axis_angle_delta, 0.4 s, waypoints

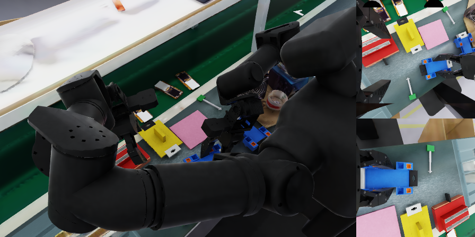R 230 81 41, 10 36 -93, 97 -26 0, 54. L 365 250 148, -12 -23 -97, -87 50 -1, 108. Camera -56 497 862, 47 -44 -77, -69 -73 0

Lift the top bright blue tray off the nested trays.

right position: 0.0 -0.1 -0.8; gripper: 4.1
left position: 0.0 0.0 0.0
